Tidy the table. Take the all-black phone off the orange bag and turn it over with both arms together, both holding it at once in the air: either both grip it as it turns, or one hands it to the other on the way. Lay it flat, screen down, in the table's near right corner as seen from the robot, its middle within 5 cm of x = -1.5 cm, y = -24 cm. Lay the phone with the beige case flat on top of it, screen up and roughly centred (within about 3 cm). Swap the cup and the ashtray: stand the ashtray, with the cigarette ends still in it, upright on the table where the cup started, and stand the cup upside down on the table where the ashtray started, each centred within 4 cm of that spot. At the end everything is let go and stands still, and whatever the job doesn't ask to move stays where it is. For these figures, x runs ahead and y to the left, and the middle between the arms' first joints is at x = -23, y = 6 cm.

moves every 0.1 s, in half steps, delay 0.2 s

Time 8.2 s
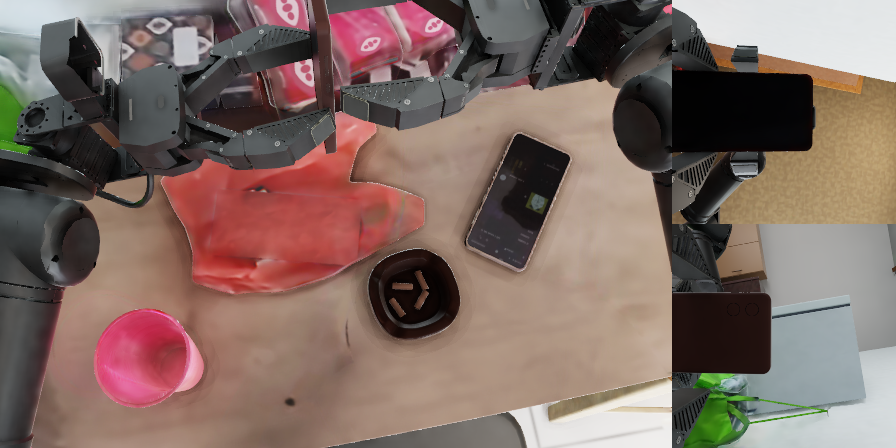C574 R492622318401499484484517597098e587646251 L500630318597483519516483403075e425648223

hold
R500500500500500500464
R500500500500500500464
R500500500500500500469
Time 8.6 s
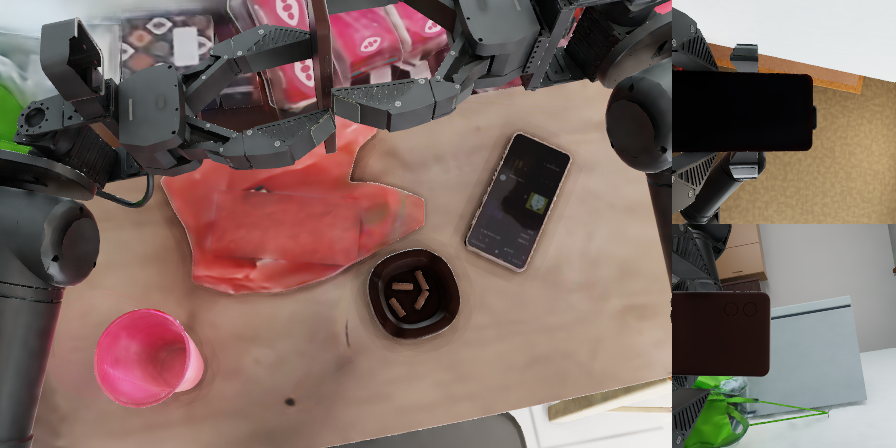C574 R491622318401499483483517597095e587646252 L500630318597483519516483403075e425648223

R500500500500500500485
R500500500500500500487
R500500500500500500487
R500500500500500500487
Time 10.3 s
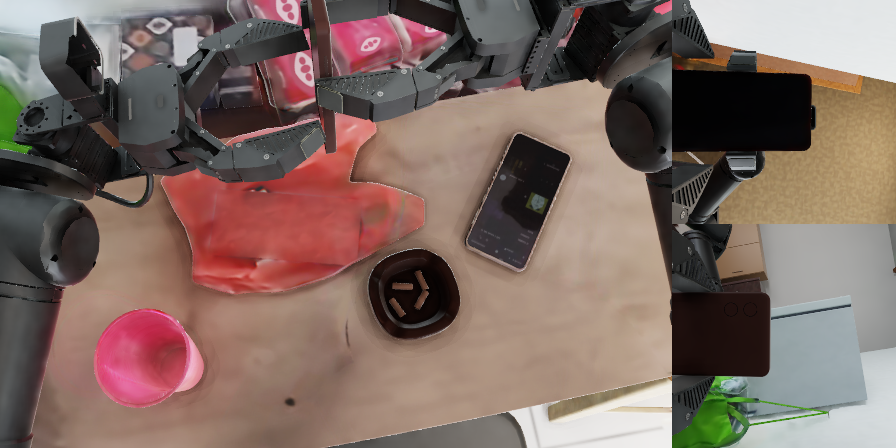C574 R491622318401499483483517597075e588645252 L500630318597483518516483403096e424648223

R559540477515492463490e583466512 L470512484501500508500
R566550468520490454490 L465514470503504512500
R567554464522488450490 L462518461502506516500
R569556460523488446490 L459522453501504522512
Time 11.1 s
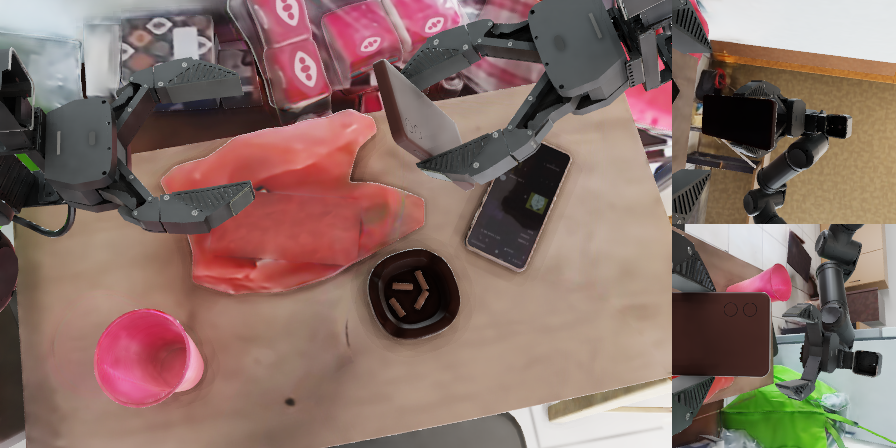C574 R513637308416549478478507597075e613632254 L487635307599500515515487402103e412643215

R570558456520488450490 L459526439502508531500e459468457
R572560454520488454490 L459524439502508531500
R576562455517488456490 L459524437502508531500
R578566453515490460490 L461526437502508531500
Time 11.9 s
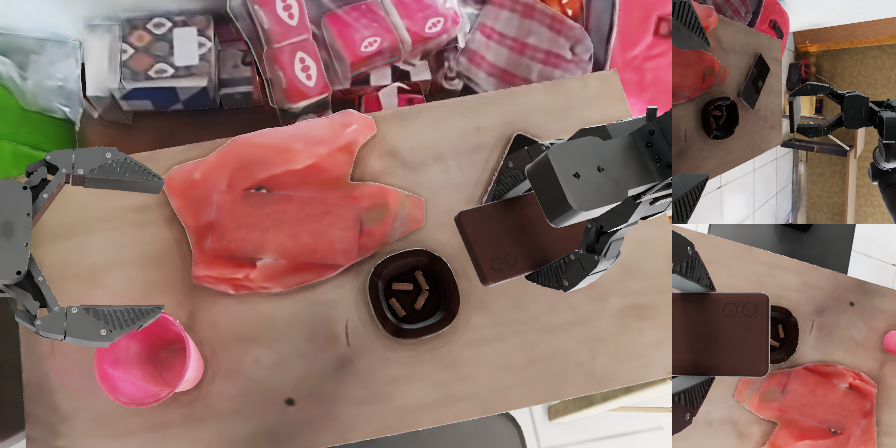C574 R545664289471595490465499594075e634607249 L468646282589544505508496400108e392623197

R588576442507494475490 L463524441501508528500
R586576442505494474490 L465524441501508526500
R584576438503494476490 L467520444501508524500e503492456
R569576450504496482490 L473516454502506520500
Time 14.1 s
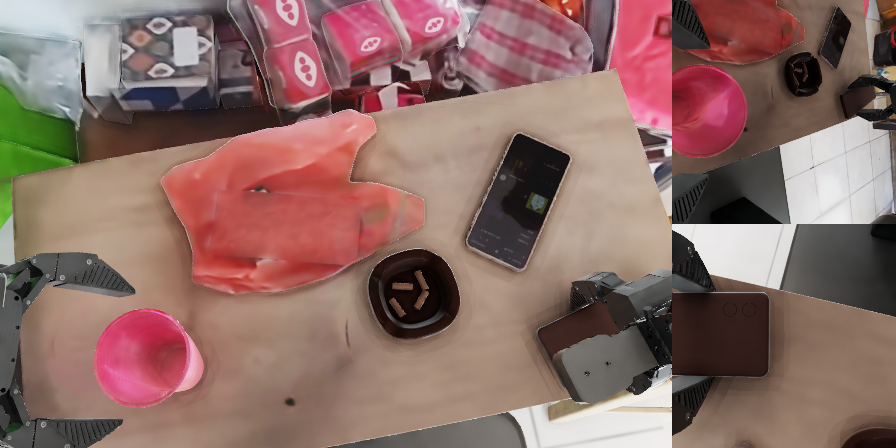C574 R575700271500600500458500591075e643595238 L458661261566575499499500400108e387611182

R500506500 L510510499
R498504502500500500520 L504504502500500500463
R498502500500500500520 L500500502500500500463
R500500500500500500517 L500498504500498500468
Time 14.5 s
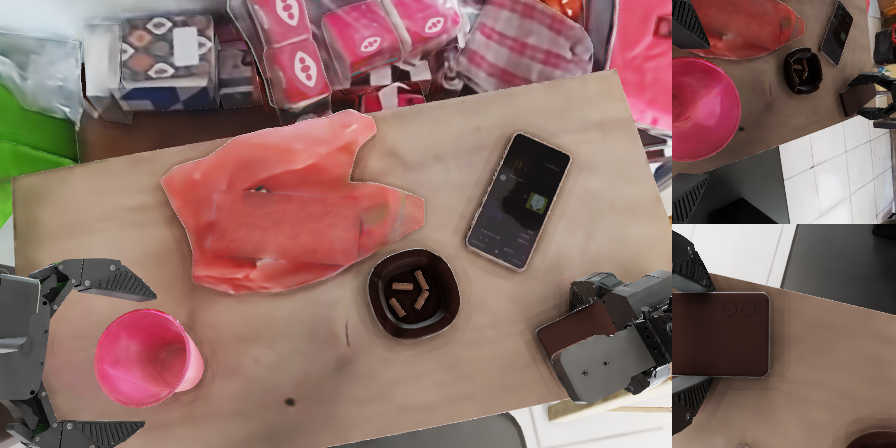C574 R575701271500600500458500591076e642596238 L461664261566575499498500400106e387610183

R500500500500500500508 L500498504500498500482
L500498502502500500485
L500498502502500498485
L500500500500500498485
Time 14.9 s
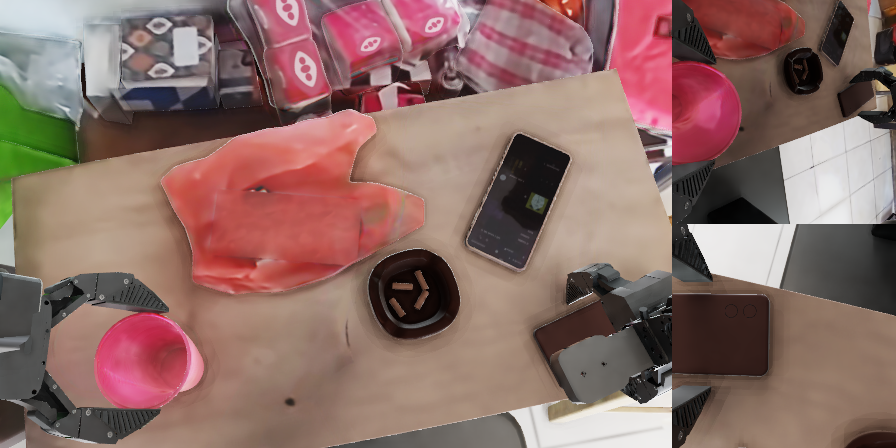C574 R575701271500600500458500591094e642596238 L461664261566575499499500400087e387610183

hold
R500484502 L500486500
R500468502 L500472500
R493454527502490500500 L505456511497494494490
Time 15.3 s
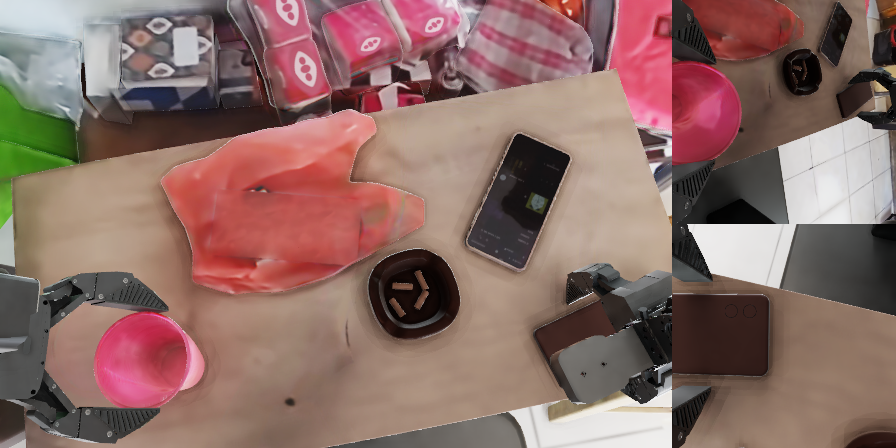C574 R575701271500600500458500591094e642596238 L461664261567575499499500400087e387611183

R482448548502478500500 L508448517490486487490
R472456579504466500513 L512454530484478480490
R464468600504460500513 L516462536481474474490
R455482617504454500511e462596528 L517476542475468471490e514538514
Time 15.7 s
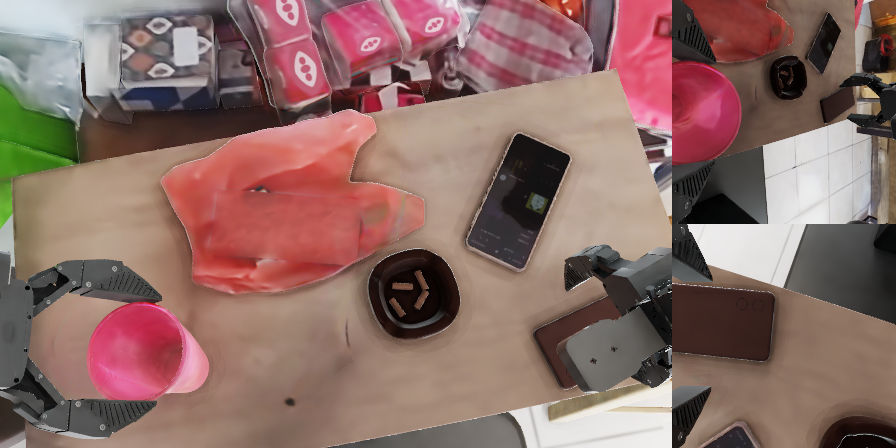C574 R572692276500600498447501585095e642594240 L462655263572569499506493400087e387611184

R448490627504450502505 L518482547472466468490e521550511
R450492625504454502500 L520482547472466466490
R453492619504456502500 L518482547474466467490
R463492586502468502500 L519482545474466467490
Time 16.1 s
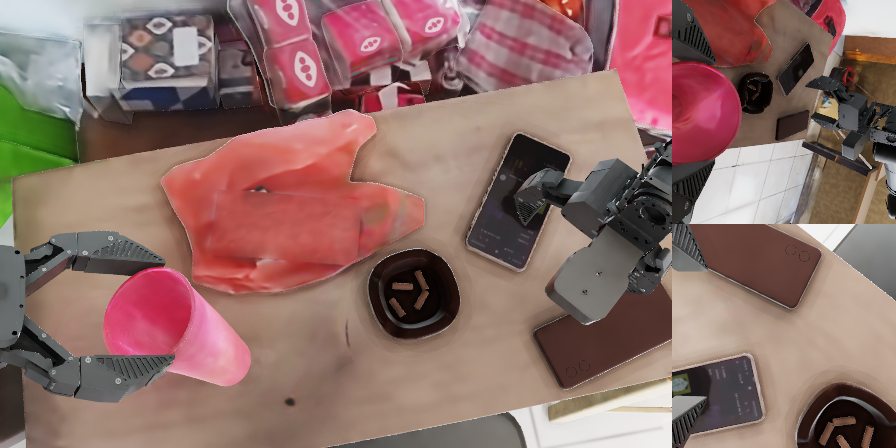C574 R564689297501600499420501561108e634610246 L467649271585552505524470408087e390619187

R477492558502480500500 L518482547472464464490
R489496527500490500500e488488529 L518482547472464464490
R495498509e502480516 L516482546472466466490
R504498502 L516480546474466467490
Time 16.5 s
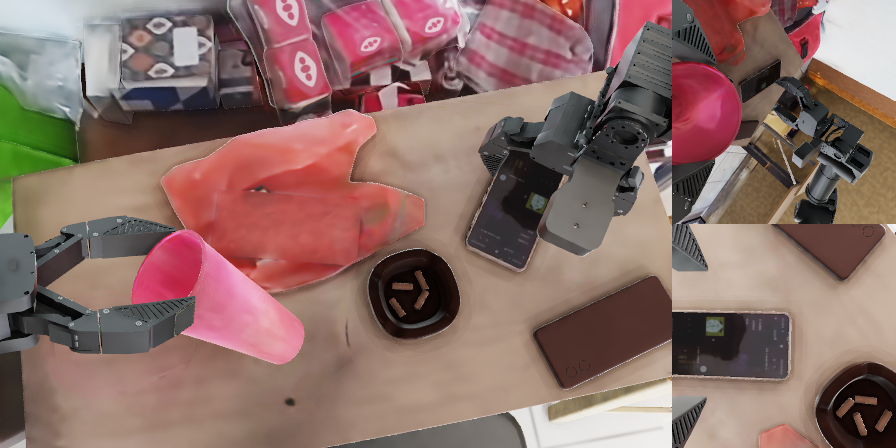C574 R558689312500600500409500542108e624617257 L471646280593532520535444425087e398630187

L516480548474464467490
L515480546472464464490
L513480546472466464490
Re507482505 L513484546472466466490
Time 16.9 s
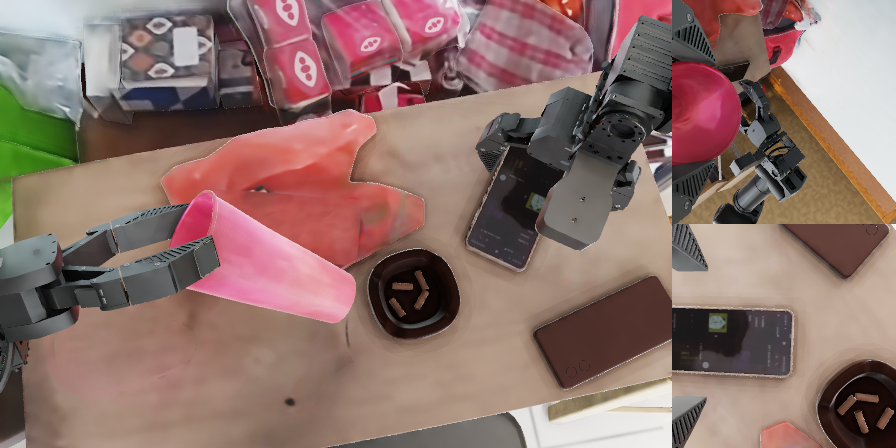C574 R557688313500600500409500542108e624615259 L475642289591515538535422449087e412644187

Re507480507 L515486546472464466490
R504500500 L517488544472464464490e567520460
L521486539472466464490e564512455
L524488535472470466490
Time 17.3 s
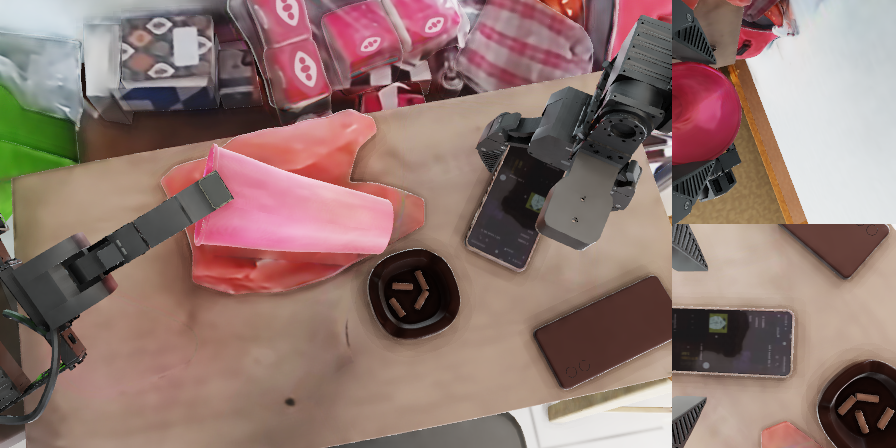C574 R558688313500600500409500542108e625613260 L478638300580504559523406474087e429653184

L522488531474472469490
L515490522483480478490e531500474
Re505482507 L513490512492488485490e497492477
Re505482505 L508498503495496493490
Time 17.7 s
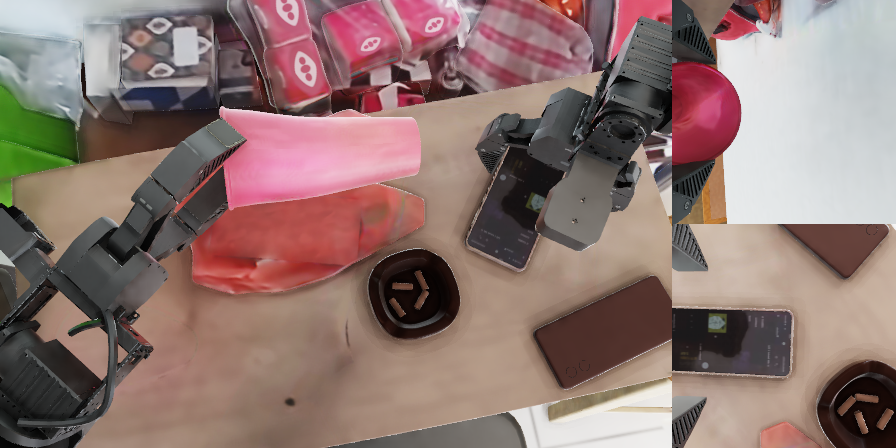C574 R558688313500600500409500542108e625613260 L481636307566500575505400496087e442655177

R504498502 L506500499
hold
hold
hold
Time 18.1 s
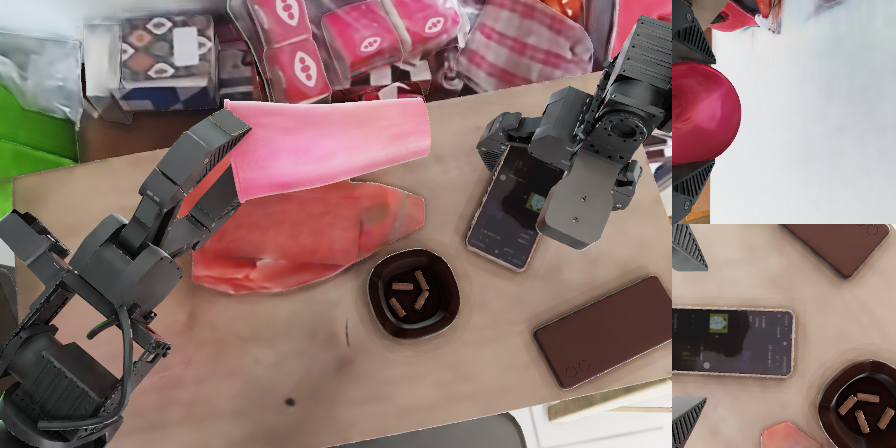C574 R558688313500600500409500542108e626611260 L483635308563499577500400499087e442654175

hold
hold
hold
hold
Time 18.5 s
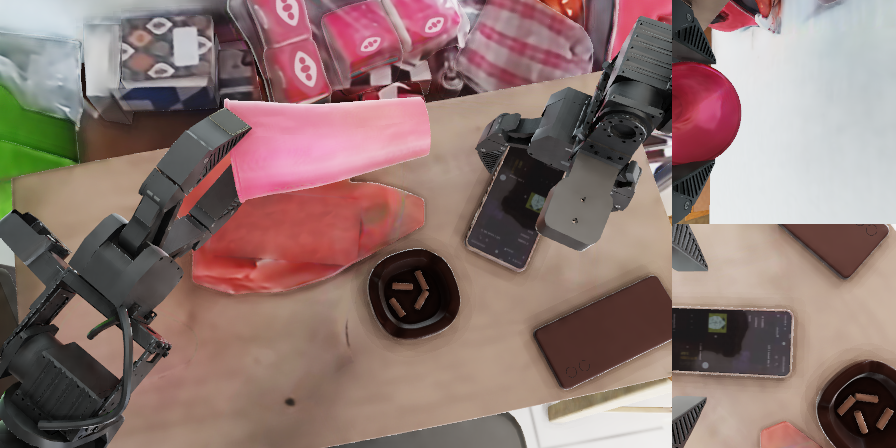C574 R558688313500600500409500542108e626611260 L482635308563500578500400500087e442654175

hold
R496512500500502500487
R492522499500504500487
R488540497500502500489
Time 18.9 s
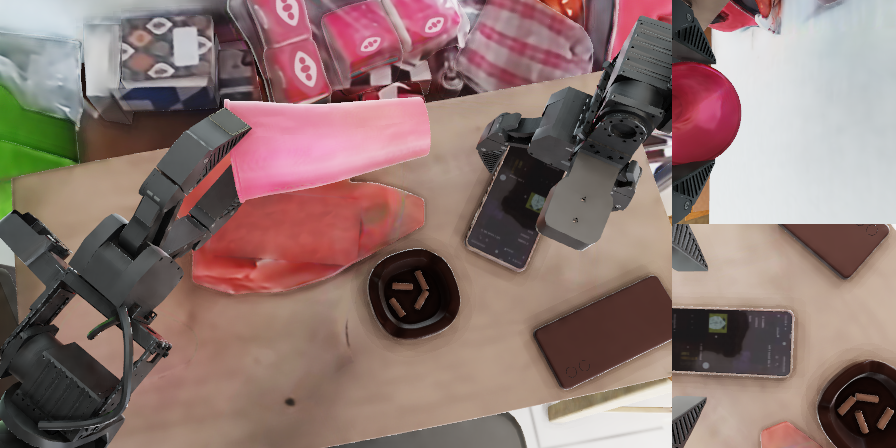C574 R558689313500600500409500542107e625611261 L482635308563500578500400500087e442654175

R486552496500502500494
R493552495
R497546494
R499530496
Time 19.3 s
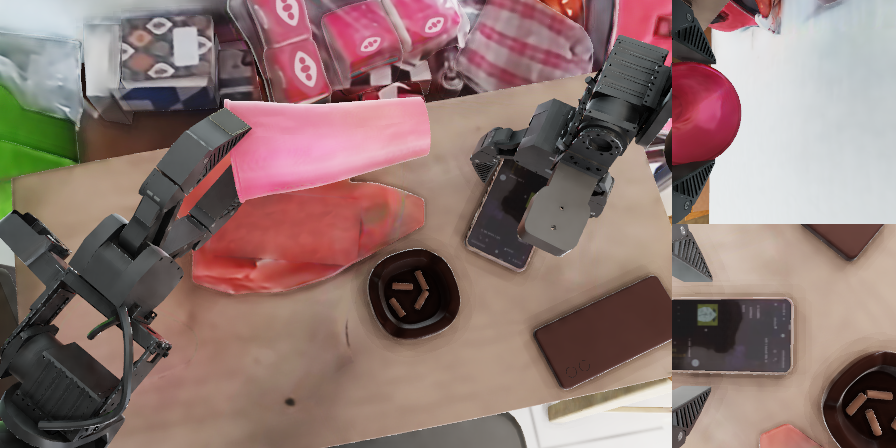C574 R556696313500600501410500544095e623614261 L482635308563500578500400500087e442654175

R497520496
R496508498
R499504496
R499502496500498500471
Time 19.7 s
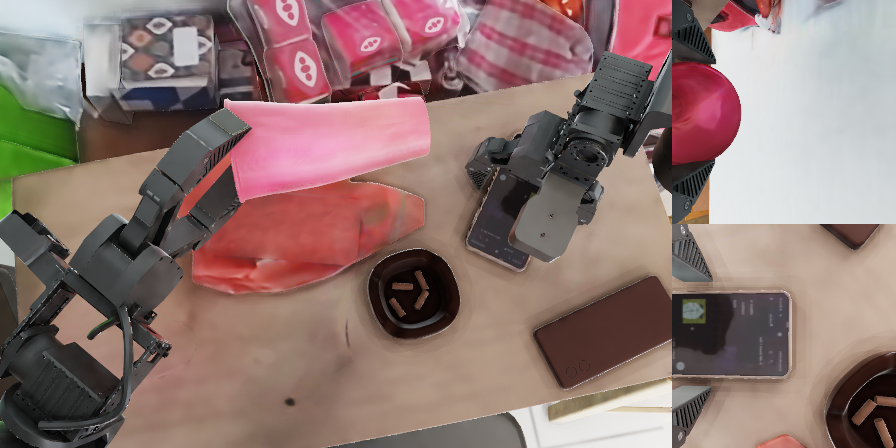C574 R556702313500600500411500545095e622616261 L482635308563500578500400500087e442654175

R498502498500498500471
R498502498500498500476
R498502498500500500487
R498502498500500500487
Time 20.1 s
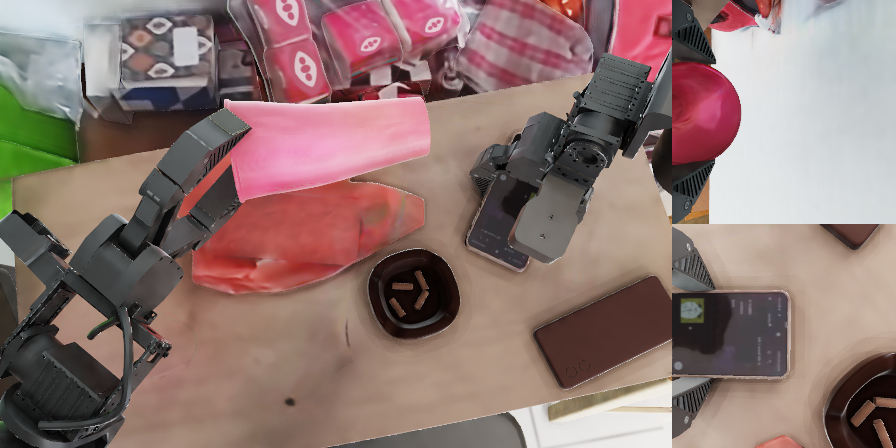C574 R556702313500600500410500544079e622616261 L482635308563500578500400500087e442654175

R498502498500500500487
R498488498
R498474498
R507454489500506502490
R516440482502514502490
R536456450502528500490
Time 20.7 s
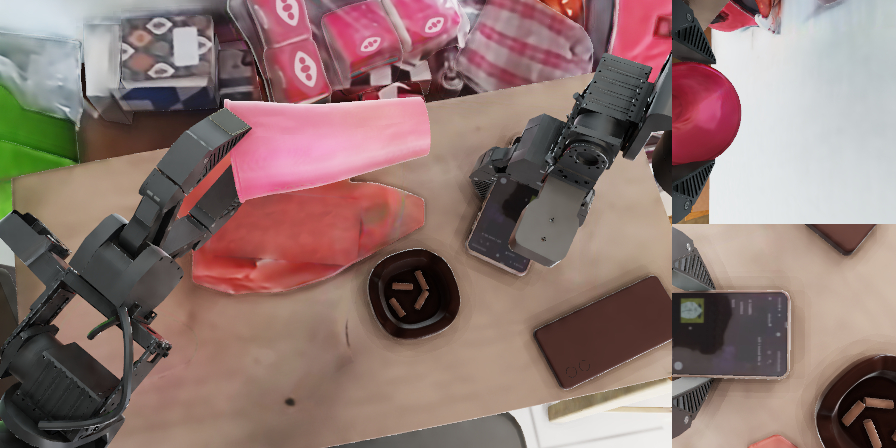C574 R556699311500600499411501545079e624615259 L482635308563500578500400500087e442654175

R548474423500538500490
R556488404498542498490
R558492402500544498490
R559494396500544500490
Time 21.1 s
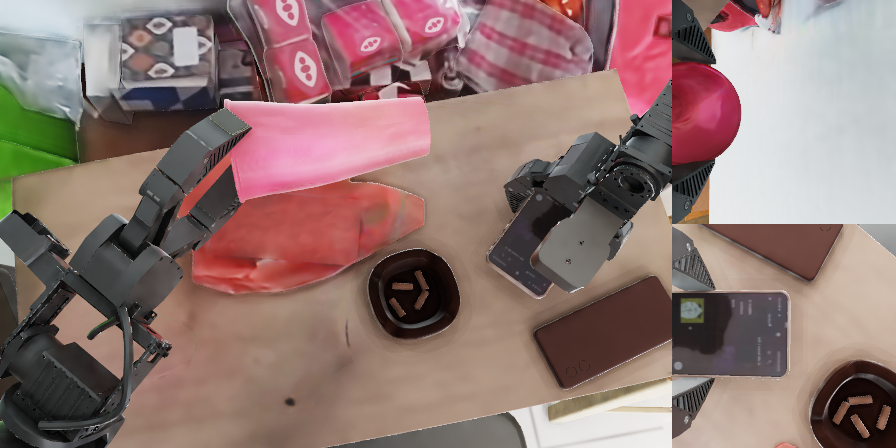C574 R562692302499600500421500561079e632608253 L482635308563500578500400500087e442654175

R561494397498542498490
R553504412498536498490
R543516427498528498490
R528530455498516498490
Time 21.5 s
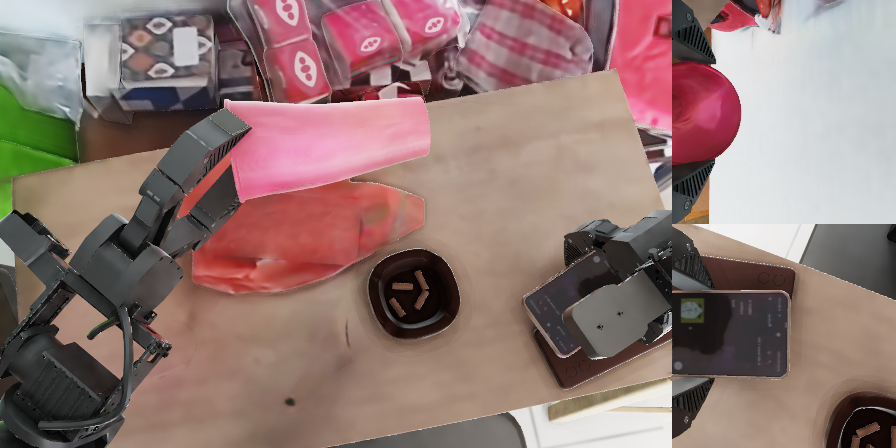C574 R574691281499600501448499586079e642590241 L482635308563500578500400500087e442654175

R513540475498508500490
R505532493
R504520499
R500508504
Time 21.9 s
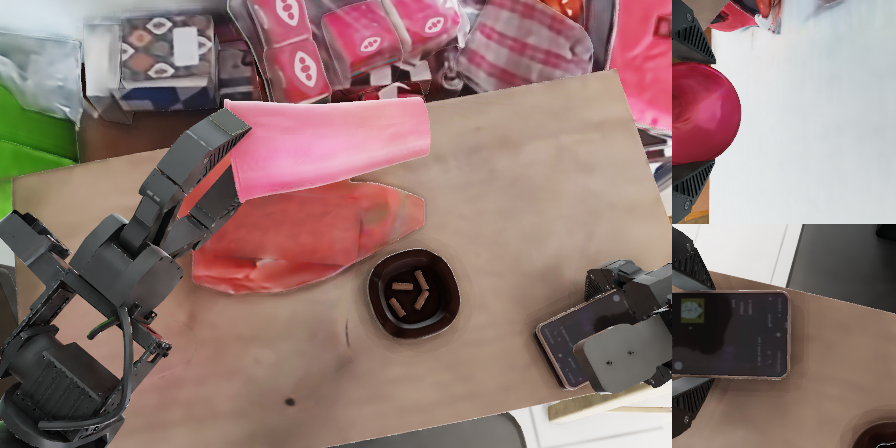C574 R579697273500600500458500591079e643587239 L482635308563500578500400500087e442654175

hold
hold
hold
R498500502500500500516
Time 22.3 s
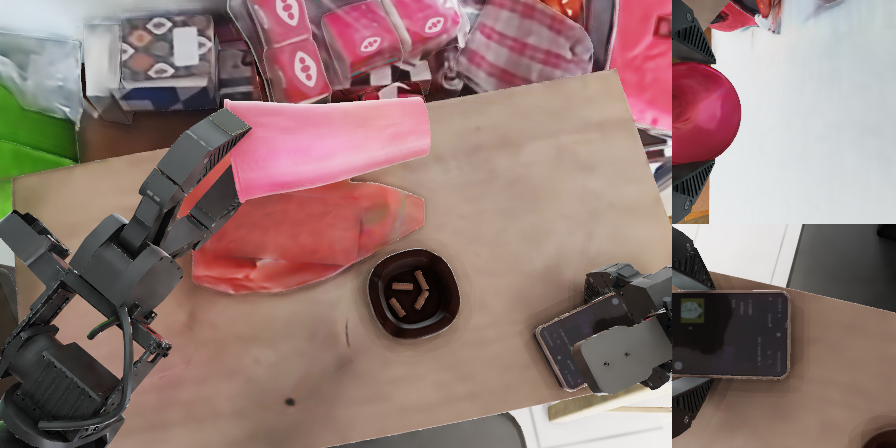C574 R579699273500600500458500591079e643588239 L482635308563500578500400500087e442654175

R500500502500500500516
R500498502500500500514
R502498502500500500507
hold
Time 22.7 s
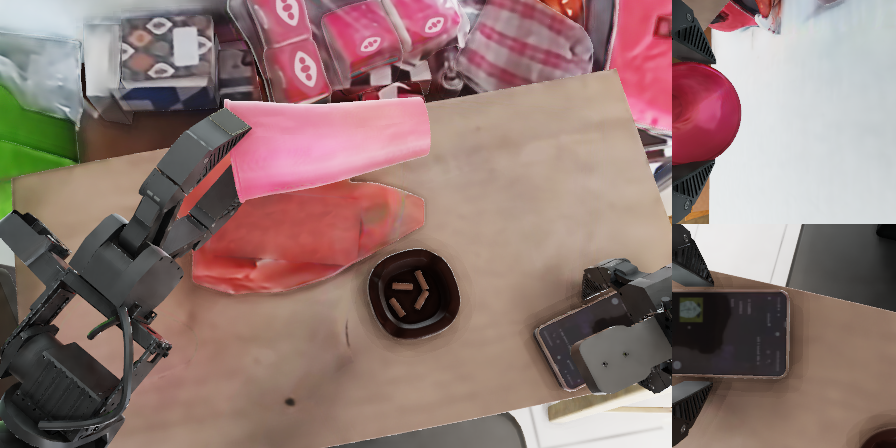C574 R579699273500600500458500591090e643588239 L482635308563500578500400500087e442654175

hold
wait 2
R500486500
R500472500
R487452506495504507500
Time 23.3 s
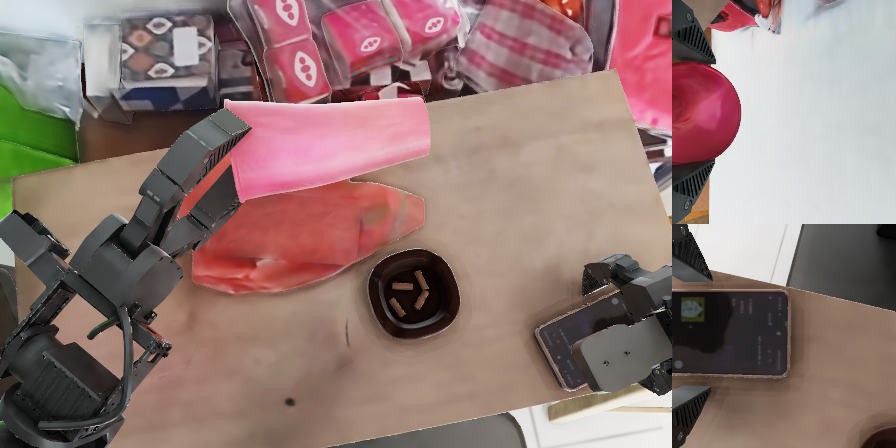C574 R579699273500600500458500591095e643587239 L482635308563500578500400500087e442654175

R478438511490510517500
R468434532489516527500
R463438538484520532500
R458444545481522538500
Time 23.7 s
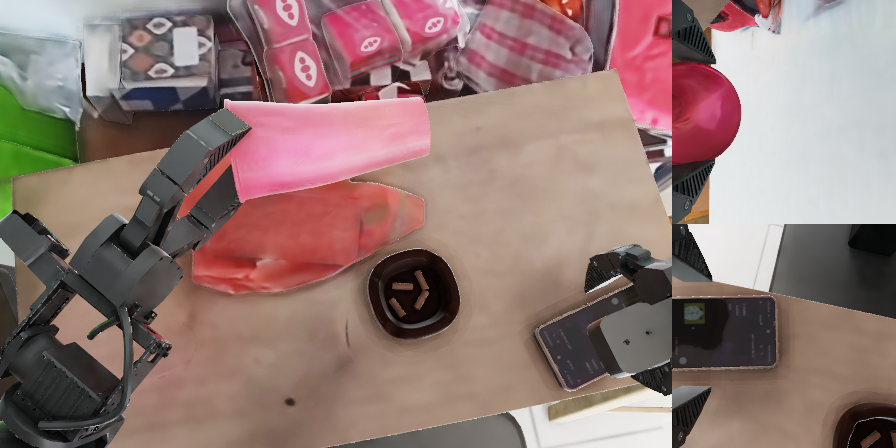C574 R575689272490599492463504593095e644580239 L482635308563500578500400500087e442654175

R454450545479524540500
R457456541477526540500
R451458536475526543500
R451458534475526543500
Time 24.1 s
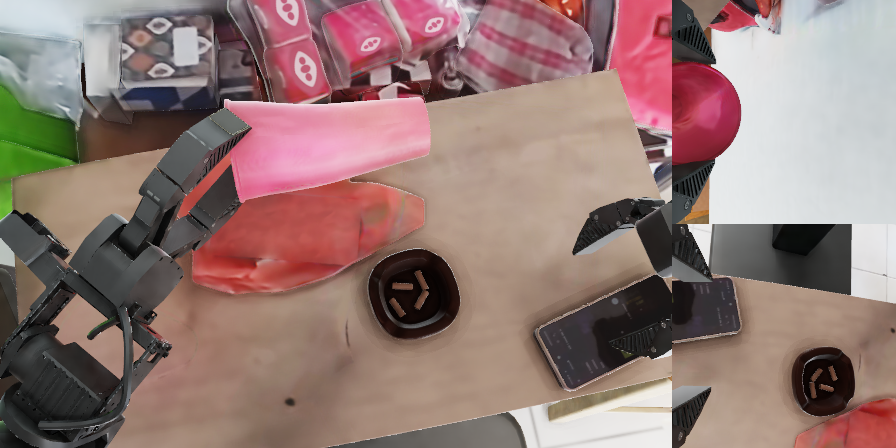C574 R565678279460590481477511597095e644575237 L482635308563500578500400500087e442654175

R451458534475524541500
R452460532473524541500
R450460532473524543500
R450460530473524543500
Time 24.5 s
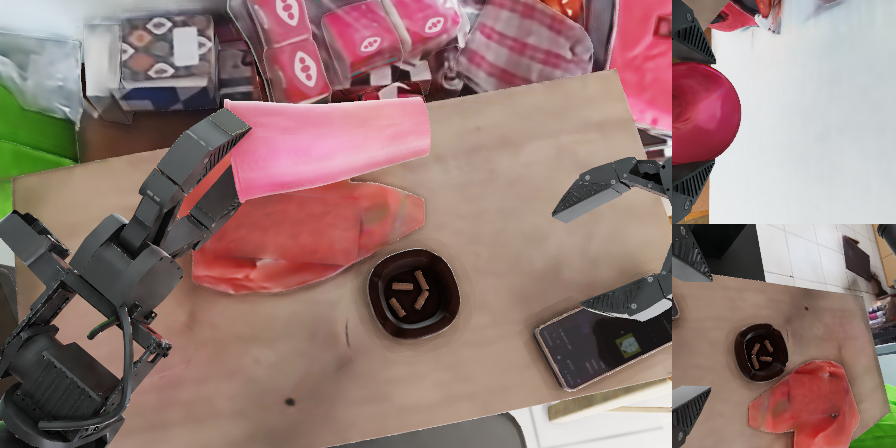C574 R554668286430567475489524596095e644580239 L482635308563500578500400500087e442654175

R450462526473524543500
R448462526473524543500
R448462526473524541500
R449462524473524543500
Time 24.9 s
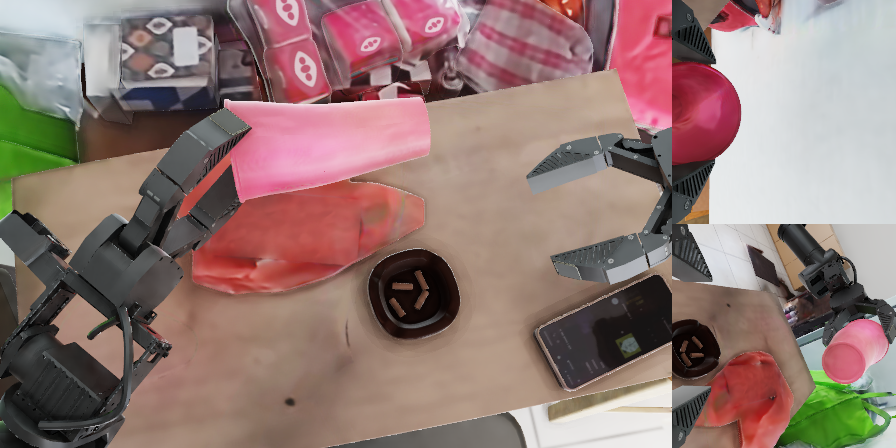C574 R543657293409536480496541591095e642588242 L482635308563500578500400500087e442654175

R451462524473524543500
R449464524471522543500
R448462526471522543500
R451464522473522541500
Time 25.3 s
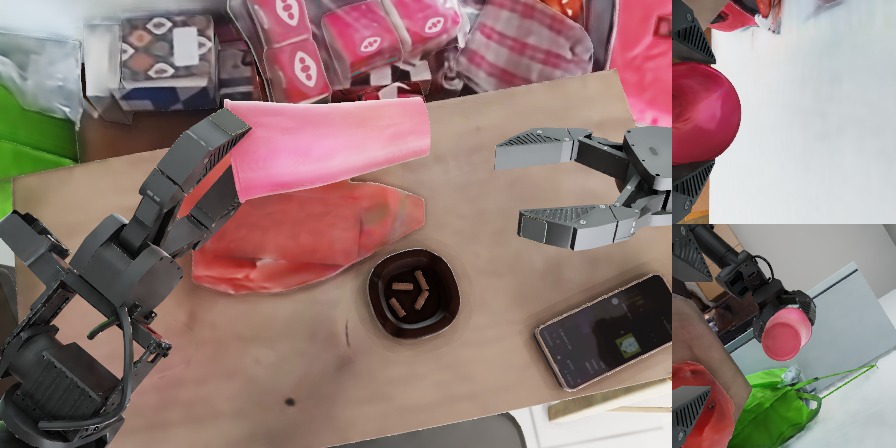C574 R534649299401506492497555584095e641596244 L482635308563500578500400500087e442654175

R453466518475520537500e479564489
R465478510483512526500e483552488
R479484506490508519500
R490494503495504509500
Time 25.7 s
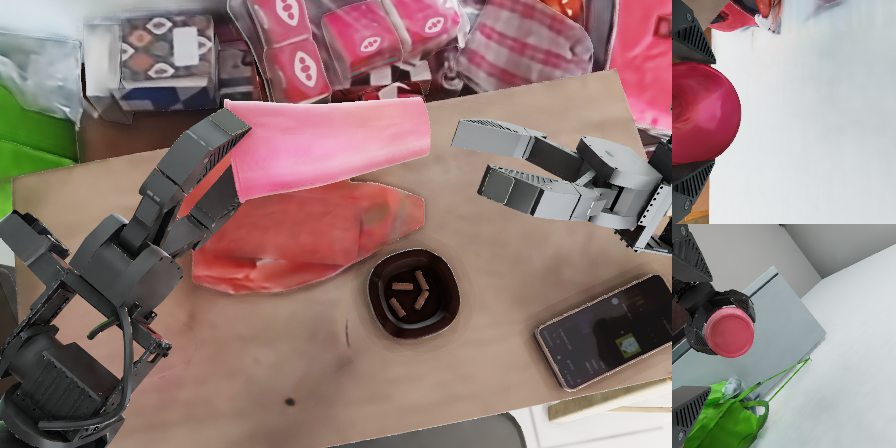C574 R523640305404475511491569572095e637608244 L482635308563500578500400500087e442654175

R494500497
hold
hold
R488498501498500502491
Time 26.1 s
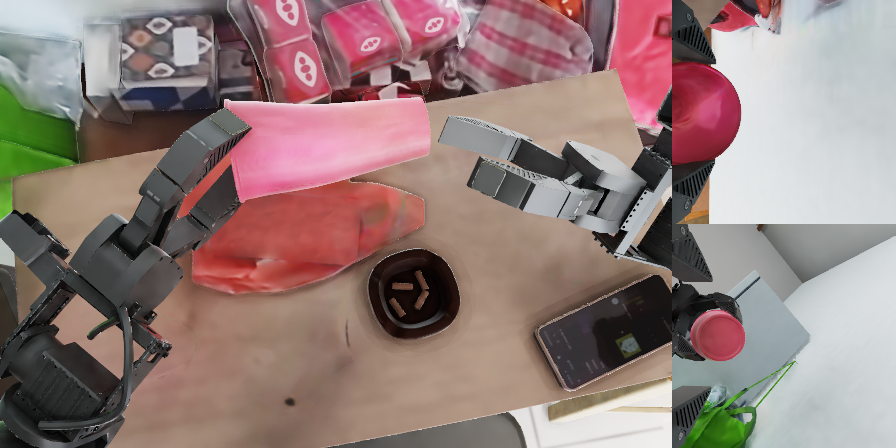C574 R521638306406470515488570570095e635612243 L482635308563500578500400500087e442654175

R477496505498500504491
R461488507499500506492 Le466490494
R450486510499500506500 Le459488493
R453484506 L504500497
R461486505
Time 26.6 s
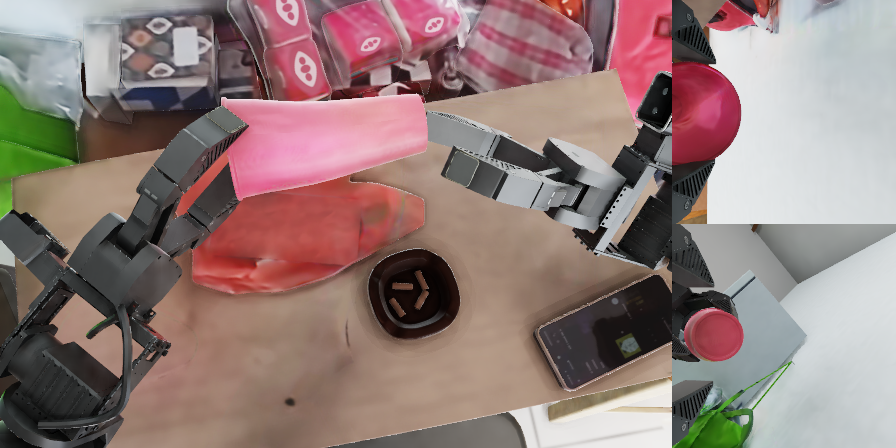C574 R516637308407468516487571569086e633616244 L482635309563500578500400500087e439653174

R474488501
R482492498 Le466488496
R492498499502498500460 Le468490496
R496498498502498500460 L502502498
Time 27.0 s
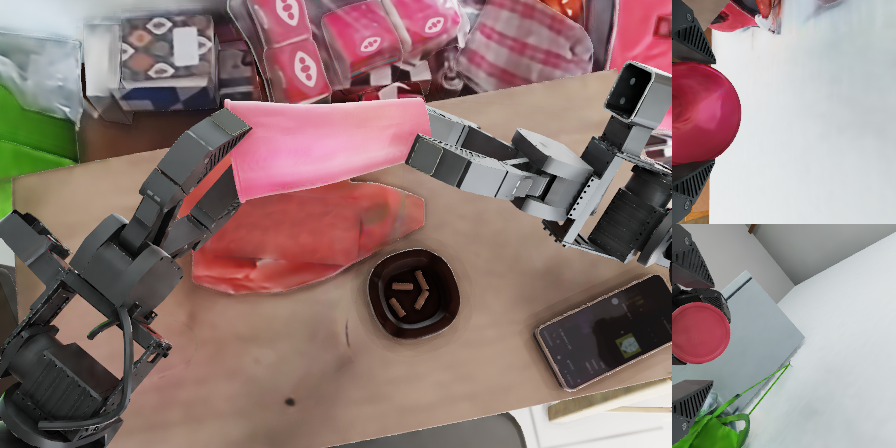C574 R509635309407467516486571569086e630619246 L482635308563499578500400500087e437653174

R498500500500500500463
R498500498500500500481
R498500498500500500485
R498500498500500500485
